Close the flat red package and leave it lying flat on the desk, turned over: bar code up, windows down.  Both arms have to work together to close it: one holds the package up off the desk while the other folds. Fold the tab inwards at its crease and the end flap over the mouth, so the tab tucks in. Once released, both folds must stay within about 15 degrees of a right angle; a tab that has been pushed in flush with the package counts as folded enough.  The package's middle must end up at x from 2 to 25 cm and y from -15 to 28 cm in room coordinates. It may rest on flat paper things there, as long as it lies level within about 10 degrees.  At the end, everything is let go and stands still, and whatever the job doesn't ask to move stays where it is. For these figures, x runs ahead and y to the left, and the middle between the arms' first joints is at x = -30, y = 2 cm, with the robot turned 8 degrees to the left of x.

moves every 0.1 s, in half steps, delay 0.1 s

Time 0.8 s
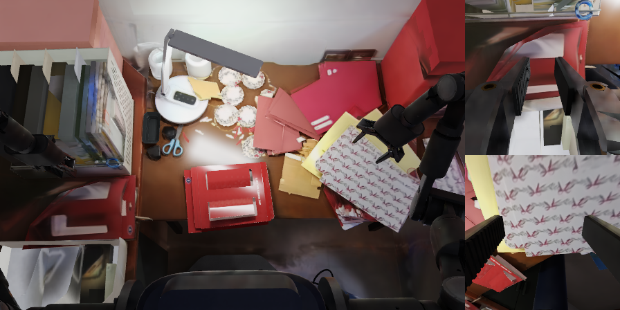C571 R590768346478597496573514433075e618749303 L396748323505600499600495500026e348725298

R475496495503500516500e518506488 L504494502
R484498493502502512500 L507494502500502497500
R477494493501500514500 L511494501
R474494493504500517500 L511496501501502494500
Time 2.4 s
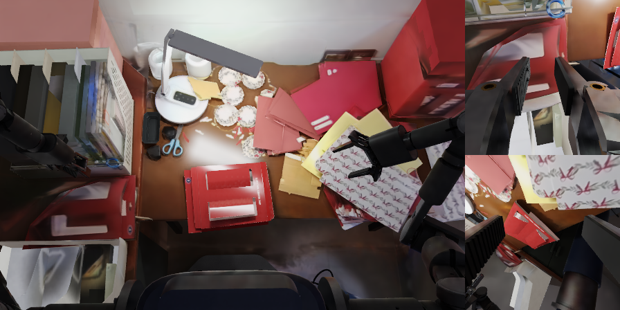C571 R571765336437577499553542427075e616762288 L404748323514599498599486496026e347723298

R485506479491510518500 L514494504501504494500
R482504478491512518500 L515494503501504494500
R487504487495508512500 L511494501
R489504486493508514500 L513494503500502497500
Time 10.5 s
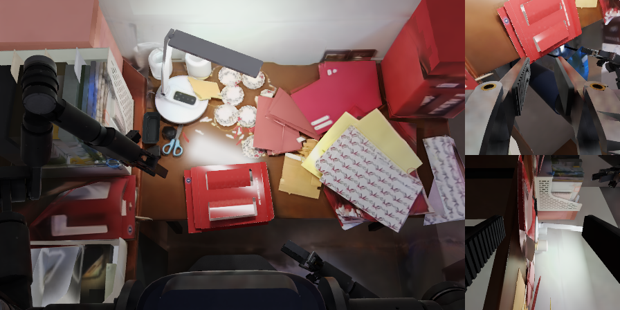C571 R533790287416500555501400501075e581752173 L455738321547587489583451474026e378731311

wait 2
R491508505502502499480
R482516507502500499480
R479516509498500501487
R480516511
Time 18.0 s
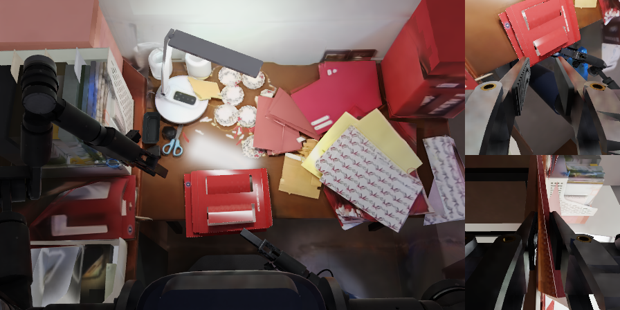C571 R507802296419500558500400500012e584756179 L455738321548587489583451474026e378731311

Re513500497
Re514502499
hold
hold
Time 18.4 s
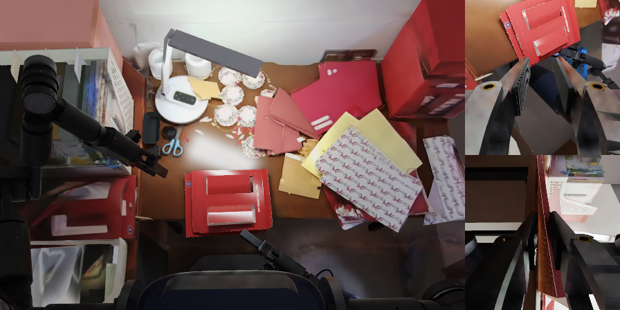C571 R507802295419500559500400500012e584756179 L455738321548587489583451474026e378731311

hold
R500500500500500500529
R500500500500500500529
R500500500500500500525
R500500500500500500507
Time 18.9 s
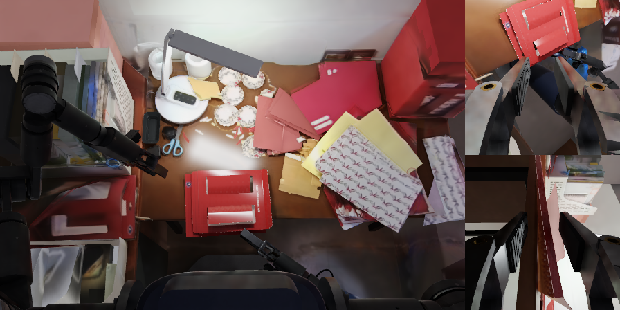C571 R507802295419500559500400500036e584756179 L455738321548587489583451474026e378731311

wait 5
R498500504
R499500508
R501500507
R501502507
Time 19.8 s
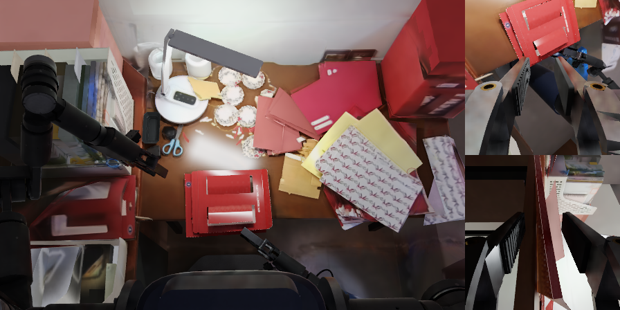C571 R507802296419500559500400500039e584757179 L455738321548587489583451474026e378731311

R501502507
R501500507
R499500506
R499502506
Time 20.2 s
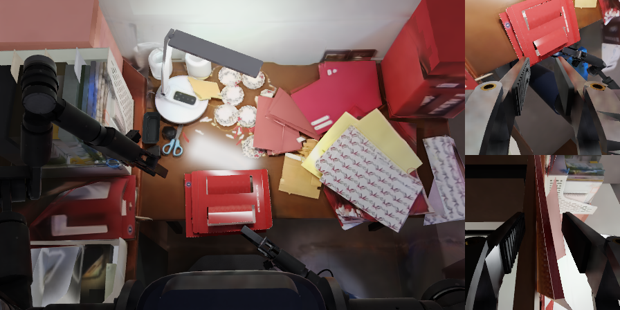C571 R507802297419500559500400500039e584757180 L455738321548587489583451474026e378731311

R501502504
R501500504
R501500504
R499500506e513504503
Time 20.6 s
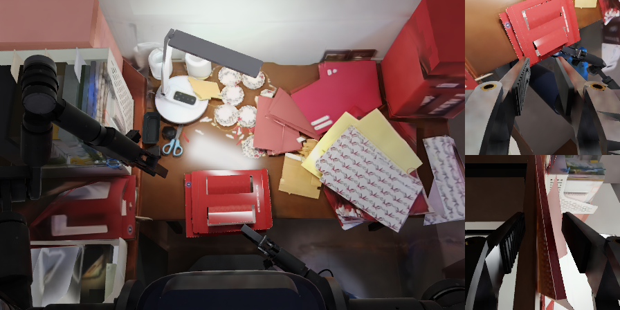C571 R507802298419500559501400500039e585758181 L455738321548587489583451474026e378731311

R499502506e513504503
hold
R501500504
R499500506
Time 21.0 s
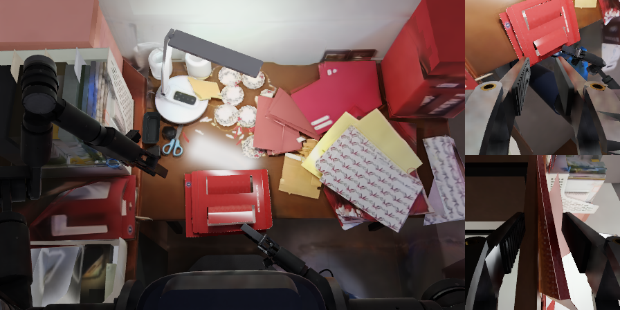C571 R507803299419500559500400500039e586759182 L455738321548587489583451474026e378731311

hold
hold
hold
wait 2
R500500500500502500461
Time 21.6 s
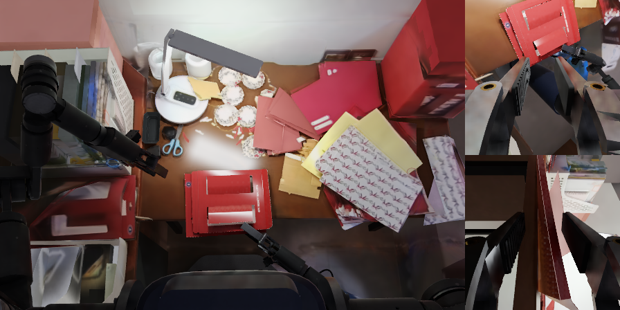C571 R507803300419500559500400500039e586759182 L455738321548587489583451474026e378731311

R500500500500502500461
R500500500500500500474
R500500500500500500489
R500500500500500500489
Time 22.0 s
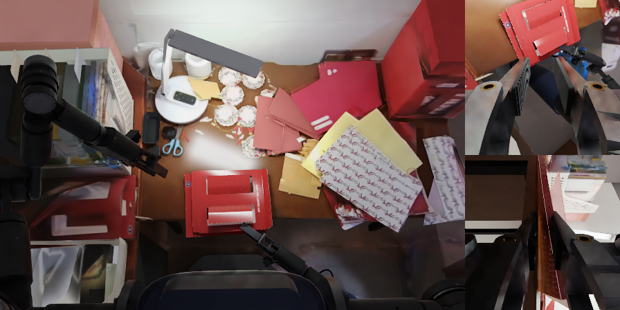C571 R507803300419500559500400500012e586759182 L455738321548587489583451474026e378731311

R500500500500500500489
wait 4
R501488502503502500490 L502498499
R504476505504502499490 L506496498
R504472505506502498490 L509496498
R501472504506502498490 L507496499
R501474504506502498490 L507496499
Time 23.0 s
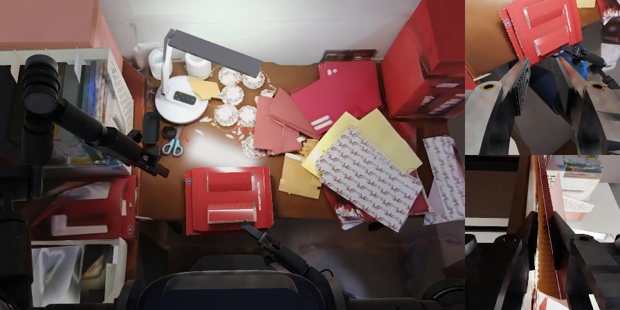C571 R507798301420498560499400497012e586758181 L456737321548587489583451474026e379731311

R503472503507504499490 L509496498
R501484502 L506498498
R502486506507504496490 L507498499
R505476509515504493490 L510494500
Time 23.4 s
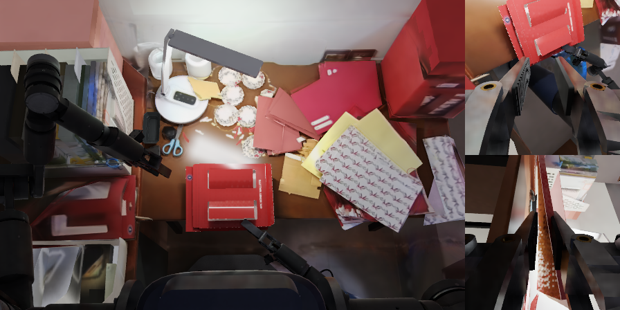C571 R507794302421497562498400492012e584756179 L458736321548587489583451474026e381730312

R506474511515506493490e499496496 L512494498
R506476511513506494490 L513494497
R502474509518506493490 L515494496
R506474513521508491490 L516492497
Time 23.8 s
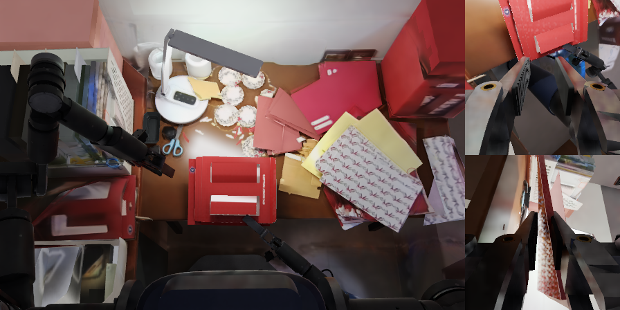C571 R509788304424494565491402480012e583755178 L460735320548587489583451474026e383730313

R506476513519508492490 L516492497
R507478515522510489490 L519490498499500498500
R510480518524512485490e488498502 L522490498
R507488512515508490490e508502501 L513494497e522500505
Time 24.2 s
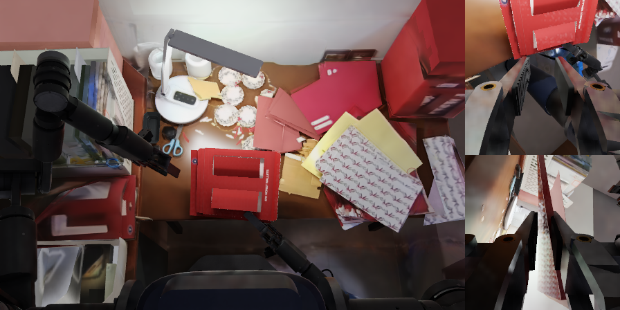C571 R510783307428488568481409464012e578754178 L464733320549587488583450474026e386728315

R502488509516506492490 L515492496e525498505
R507484515526510484490 L523490497
R509482521526514481490 L525490495
R509482521526514481490 L525488495
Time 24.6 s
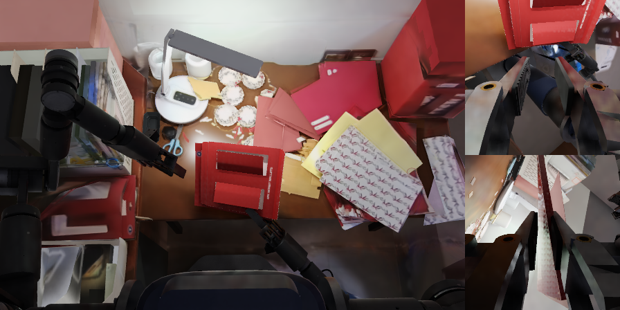C571 R512780310431484571469418451012e576754179 L467731319549587488583450474026e390728316

R508484519526514481490e498504507 L525488495498500501500
R508486519526514481490e506508508 L525488495
R504486515524512483490 L525488495
R508486516523514481490 L523490497
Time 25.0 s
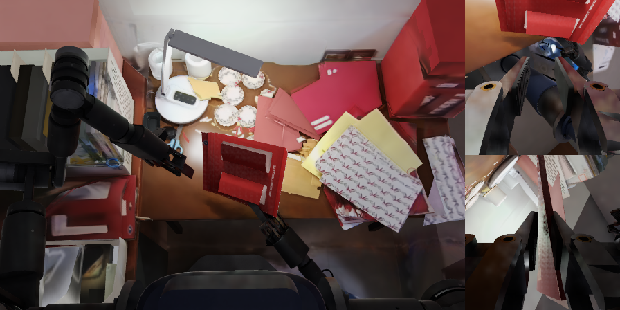C571 R514777313436480574453434442012e573754180 L472729319548587488583450475026e395725318

R510486518525514480490e496504508 L523490497
R510488518525514480490e506510511 L525490495
R504490515524512478490 L526492494499500498500
R505490516524514478490 L525492495
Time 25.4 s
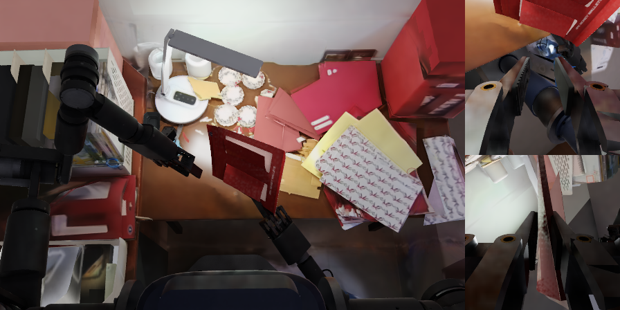C571 R516774317441475577436457436012e571755182 L478727318549586488583450475026e399723319

R508490519524514478490 L525492495
R508492519521514478490e509510508 L526492494
R510492518521516478490e518512506 L526494494
R503492513521512478490 L525496495
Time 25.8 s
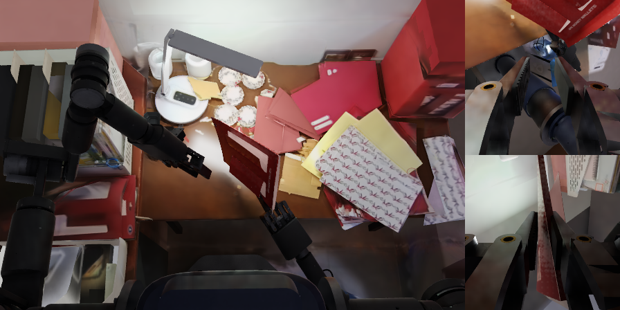C571 R518772321445472578424478439012e568756184 L482725317549586487583449475027e403722320

R502496509511506488490 L514498499
R505498509510508490490 L513498497
R506498511514510483490e518510506 L517498496
R506496513513508484490e528514506 L517498496
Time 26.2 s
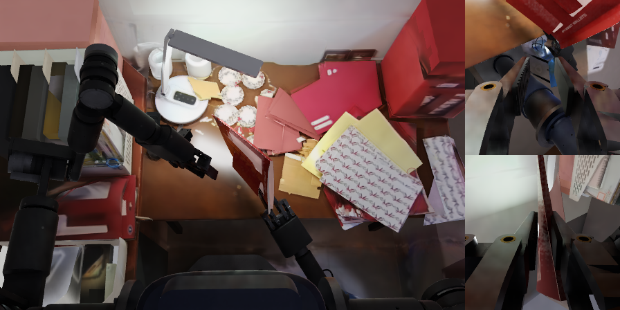C571 R519771323447469579417498444012e568757186 L487725316549586487583449475027e406721320

R501496507511506486490 L516498497
R504498507511508486490 L514498499497500500500
R502498509510508487490e514508507 L513500497
R505498509510506490490e522510505 L510500497
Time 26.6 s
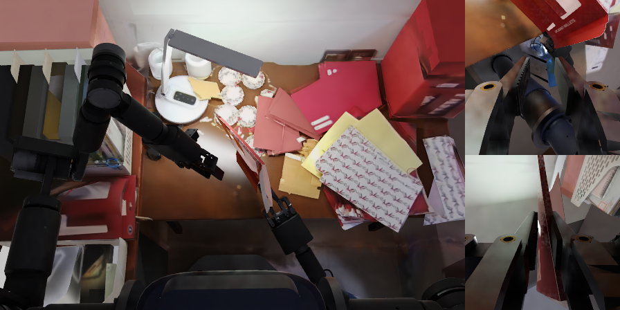C571 R519771325449468580414513450012e570758187 L490724316549586487582449475027e408720320

R500498503508504491490 L510500497
R502500506507506489490 L512498498
R502500506506504492490e517508505 L509498498
R502500506506504492490e525510505 L509500498
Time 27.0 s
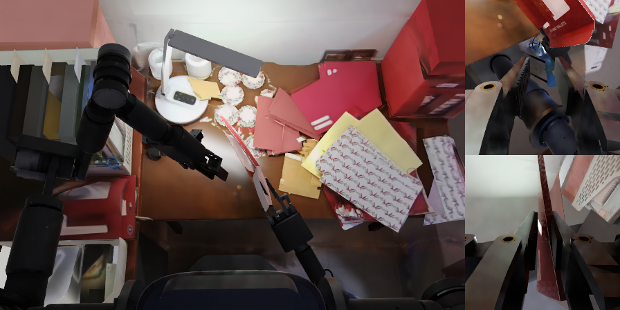C571 R520771326450467580414522455012e571759188 L492724316549586486582449476027e410720320

R501498504506502492490 L509500498
R501498504505502493490 L506500498
R501500504503504495490 L504498499
R501500502502504496490 L504498499
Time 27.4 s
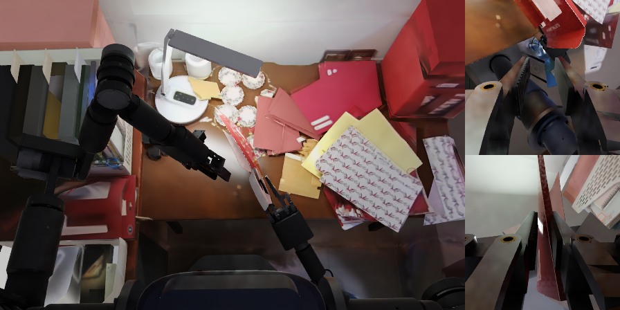C571 R520770327450467580414528457012e574760189 L493724315549586486582449475027e411720320

R503500503503502495490e524508504 L504500499
R503500503503502495490e529510504 L504500499
R498498501505500496490 L506500498
R500500503505502496490 L506500498
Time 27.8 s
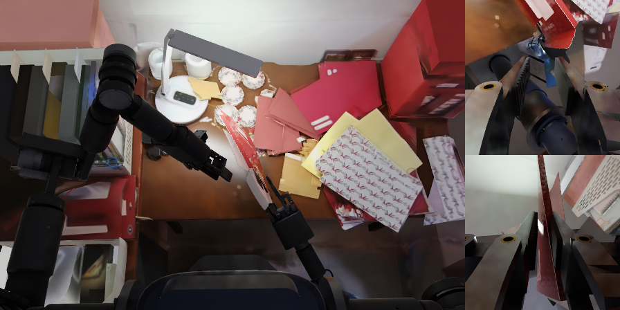C571 R521771328450467580414533460012e576761189 L494724315549586486582449476027e412719320

R501502504503502495490 L504500499
R500500503503502495490 L504498499
R503498503503502495490 L504498499
R503498503503502495490e510504502 L504500499
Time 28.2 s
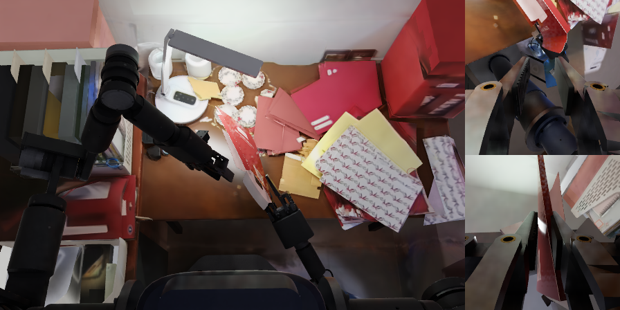C571 R521771328450467580415537462012e576762190 L495724315549586486582449476027e413719321

R503500503503504495490 L504500499
R500500503503502495490 L506500501
hold
hold
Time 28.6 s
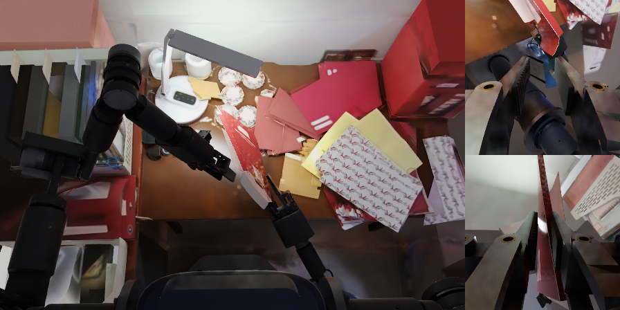C571 R521771329450467580416541465012e577762190 L496724315549586486582449476027e413719321

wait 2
L506506495
L512514493
L512516493
L511514494
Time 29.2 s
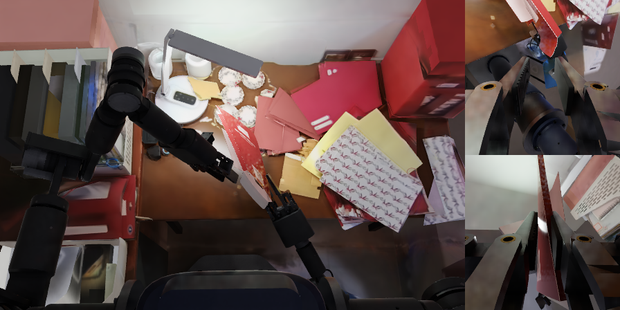C571 R521771329450466580416541465012e577762190 L498725314549586487582449476027e414720320

L511512494
L511512494
L509510495
L507508496e494498502
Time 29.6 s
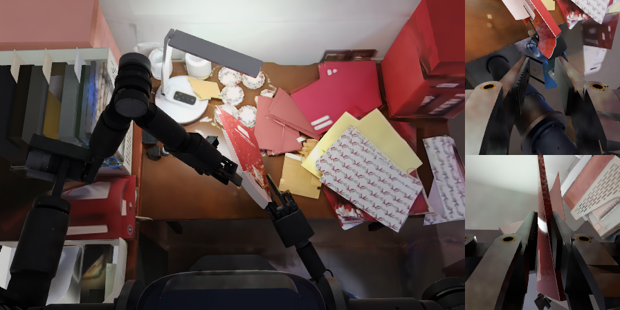C571 R521771329450466580416541465012e577762190 L500728313549586487582449476027e415721319

L507508496e491496502
L503508497
L503508497
L504508499
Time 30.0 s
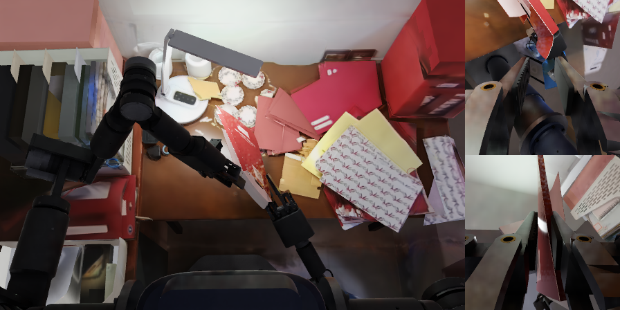C571 R521771329450466580416541465012e577762190 L502730312549586486582449475027e414722319

L503506500
L502506499
L502506499
L502506499
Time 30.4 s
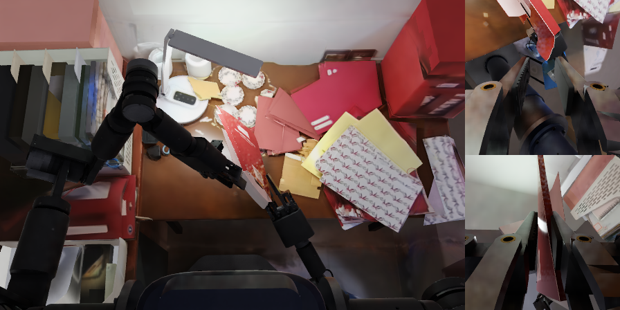C571 R521771329450466580416541465012e577762190 L503731312549586486582449476027e414723319

L502504499
L503504497e491494505
L503504497e491494505
L500506503
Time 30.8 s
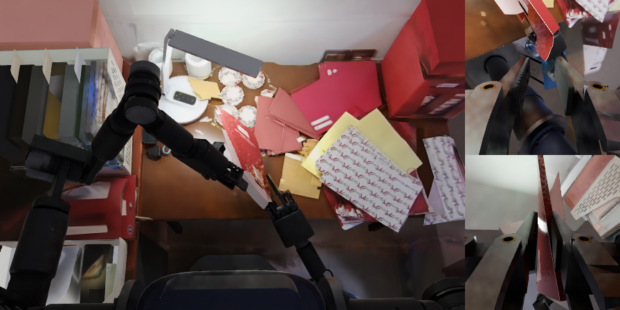C571 R521771329450466580416541465012e577762190 L503732312550586486582448475027e414723319

L501504502
L502504499
L502504499
L502504499
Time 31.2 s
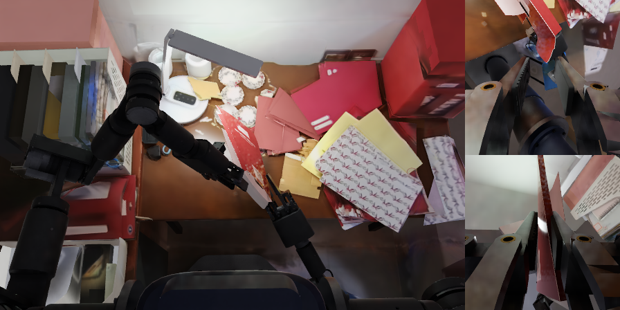C571 R521771329450466580416541465012e577762190 L504733312549586486582449476027e413723319

L502504499
L502504499
hold
hold
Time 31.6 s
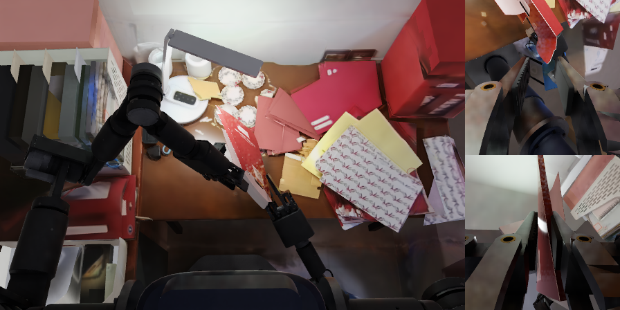C571 R521771329450466580416541465012e577762190 L504733312549586486582449476027e413723319

hold
hold
L500500500501500502474
L499500498501500502473
L499500498500500500485
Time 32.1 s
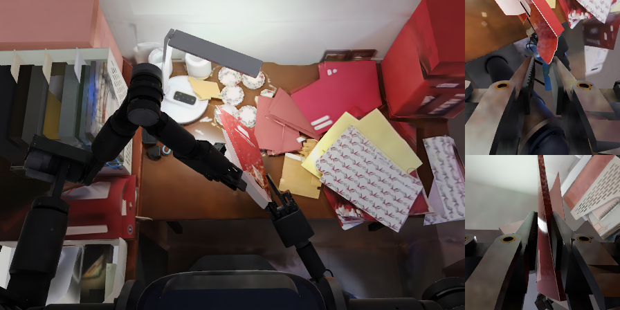C571 R521771329450466580416541465012e577762190 L504734312549586487583449476016e413723319

hold
L500500500493486504500
L502498499485472504500
L504498499483470504499
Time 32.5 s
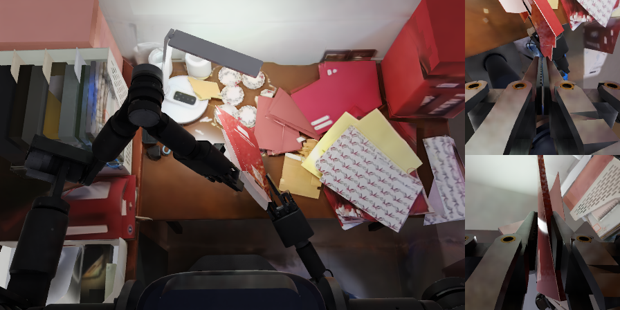C571 R521771329450467580416542465012e577762190 L504734312549586487585450484001e414723319

L504498499483468504499
L503498497483468504499
L502500499483470504499
L503498500481470505499e500496503
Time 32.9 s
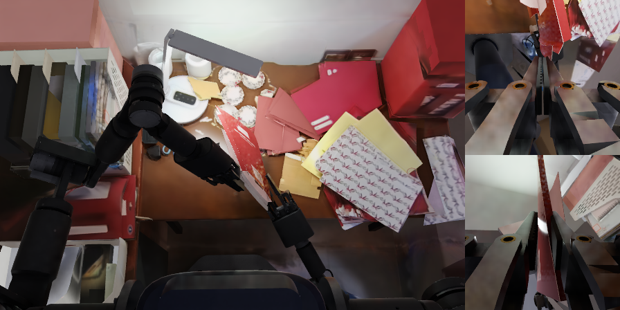C571 R521771329450467580416542465012e577762190 L504734312549586487587453513001e416724318

L504498499481470505499e500494503
L503498503484468505499
L504498502484468505499
L504498502483470504499
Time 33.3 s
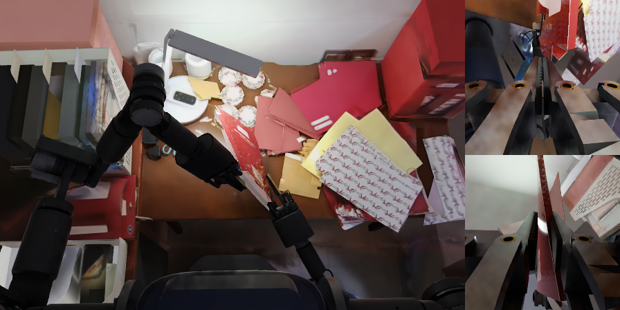C571 R521771329450467580416542465012e577762190 L505733312549586487582460541001e417724318

L504498502483470504499
L503498500481470505499
L504498502483470504499e500494503
L503498500491484502499e491492505
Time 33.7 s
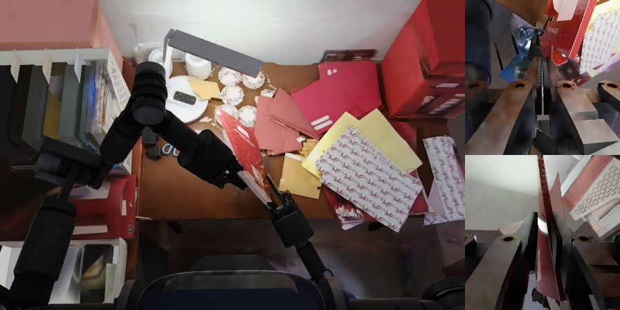C571 R521771329450467580416542465012e577762190 L506733312549586487570470564001e419725317

L500500503493484504499
L501500504485474504499
L501500502490482503499
L501500502490482503499
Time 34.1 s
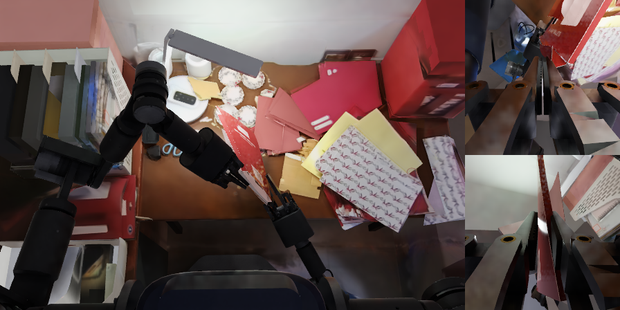C571 R521771329450467580416542465012e577762190 L506733313549586487560477577001e418724318

L503498503485474504499e495494504
L501500502490482503499e491492505
L498500504490482503499
L501500504485474504499
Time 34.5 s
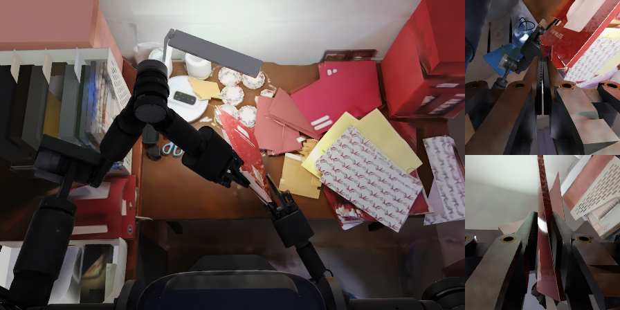C571 R521771329450467580416542465012e577762190 L507732313549586487548486587001e419723318

L501498502490482503499
L501500502490482503499
L501500504485474504499
L501500502488482502499e490494503
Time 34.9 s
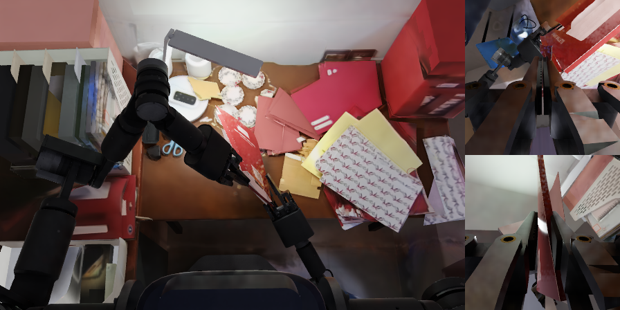C571 R521771329450467580416542465012e577762190 L507733314548587487534495594001e419724318

L500500500497494500499e487494506
L497502503
hold
hold
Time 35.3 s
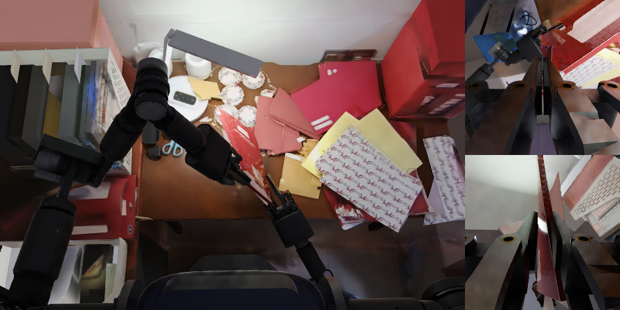C571 R521771329450467580416542465012e577762190 L508732314549586487527499596001e419723318

hold
L500500500500500500514
L500500500500500500509
L500500500500500500508
hold
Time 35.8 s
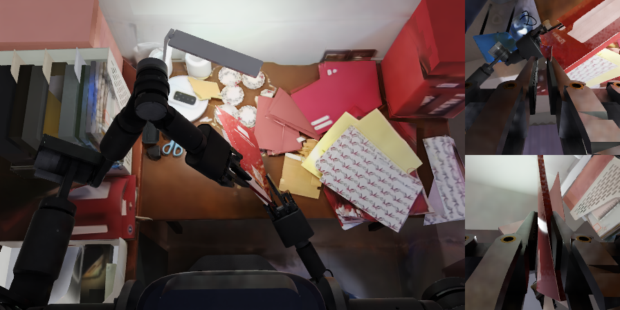C571 R521771329450467580416542465012e577762190 L508732314549586487527499596009e419723318

hold
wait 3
L509494498
L517488496
L519488495
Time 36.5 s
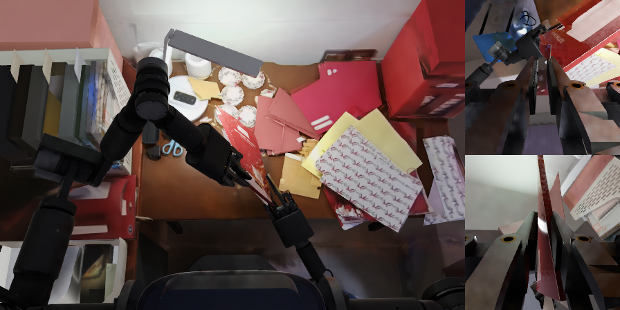C571 R521771329450467580416542465012e577762190 L508731314549586487526499596009e419722318

L518490493
L511492488507514499500e495480509
L506494485515526496500e486480511
L497498490517528496500
